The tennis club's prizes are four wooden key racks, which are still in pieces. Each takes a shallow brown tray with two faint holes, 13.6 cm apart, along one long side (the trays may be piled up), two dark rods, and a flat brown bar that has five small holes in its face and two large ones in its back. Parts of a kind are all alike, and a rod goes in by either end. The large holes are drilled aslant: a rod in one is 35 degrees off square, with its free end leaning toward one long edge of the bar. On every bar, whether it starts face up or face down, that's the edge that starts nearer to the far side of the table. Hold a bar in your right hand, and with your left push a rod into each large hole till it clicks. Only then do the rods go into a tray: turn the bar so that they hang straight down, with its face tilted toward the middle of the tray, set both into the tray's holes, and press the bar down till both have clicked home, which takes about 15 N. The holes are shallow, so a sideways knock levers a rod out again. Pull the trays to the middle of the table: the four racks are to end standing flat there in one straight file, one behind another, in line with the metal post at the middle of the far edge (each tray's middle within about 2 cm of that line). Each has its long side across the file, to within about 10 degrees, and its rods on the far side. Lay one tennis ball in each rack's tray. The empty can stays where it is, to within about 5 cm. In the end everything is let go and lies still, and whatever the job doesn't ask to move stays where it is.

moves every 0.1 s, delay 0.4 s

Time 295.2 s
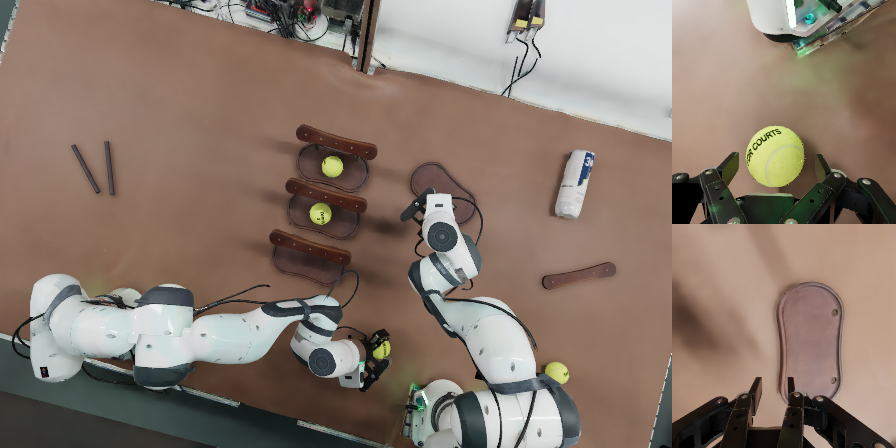C587 R579841277519596521567472569030e580704176 L534857173548587492440526425086e408743204

R499495508502499497500 L510506498
R499496507 L508504498
R500497505 L505501499
R501499503 L503499501
R502500501 L501498502
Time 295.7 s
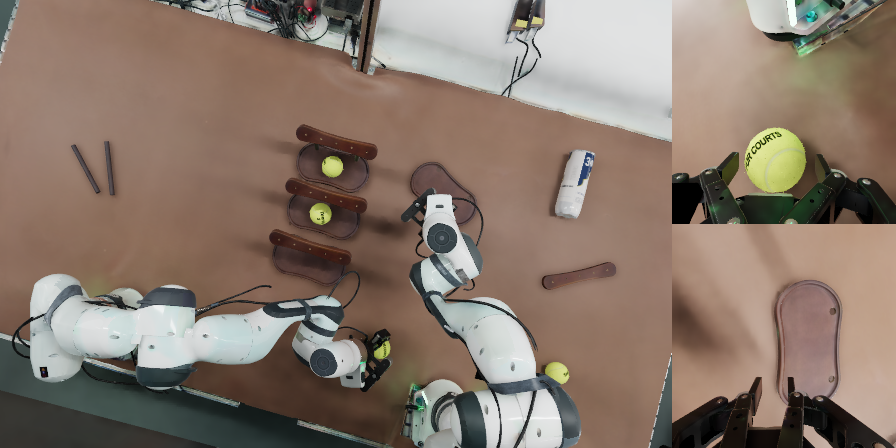C587 R580841278521595522566470569030e579704176 L535858173548587492440527425086e408745204

R502501500 L499498502
R501502499 L498498501
R500502499 L498499500
R500502499 L498499500
L498499500
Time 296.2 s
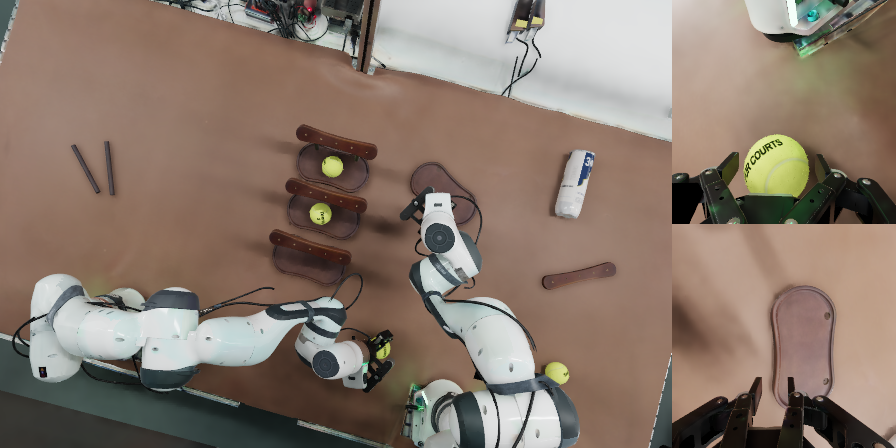C587 R579840279522595523565468569030e579704176 L538859173549587493440529426086e409748202

L498499500
L497499500
L497499500
L497500500
L497500500
L497500500
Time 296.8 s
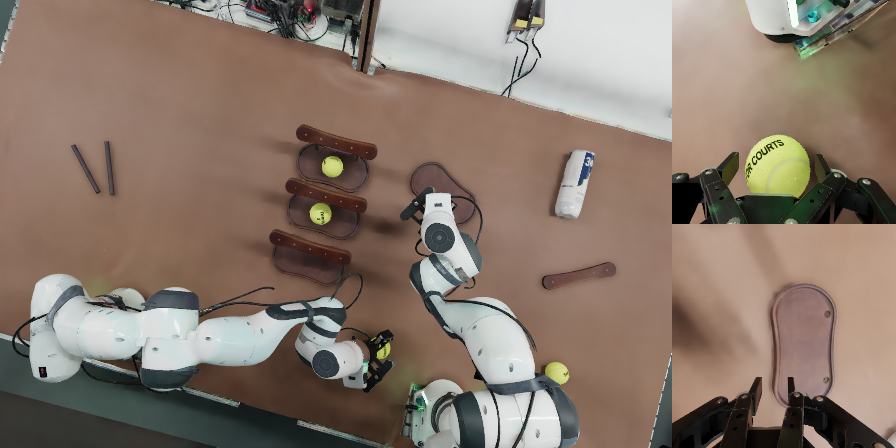C587 R580840279522595523565468569030e579704176 L538859173550587493440529426086e409748202

L497499500
L498499499
L498498499
L499498499
L499499499
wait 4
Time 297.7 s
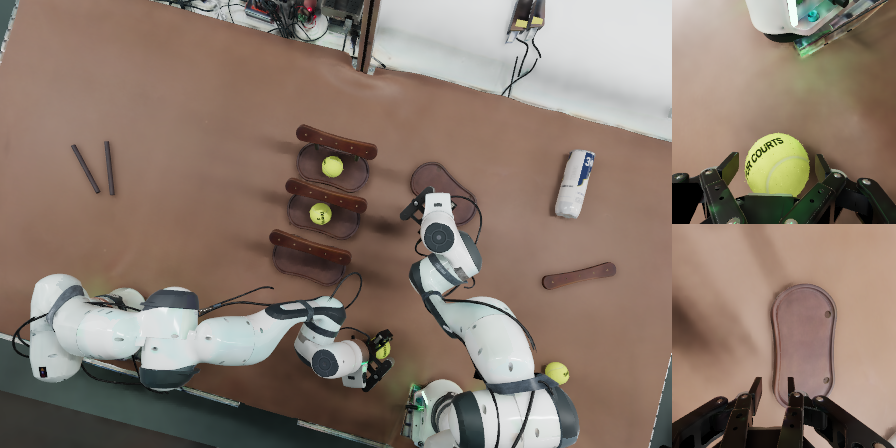C587 R580840279522595523565468569030e579704176 L537859173549587493440528426086e409747202

R500505502 L500500500500500501460
R501511505 L500500500500500501460
R501519509 L499489501501501501460
R501526513 L498479503502501501460
R500530515 L487462515507505501460
R500531517 L475448526512508502460
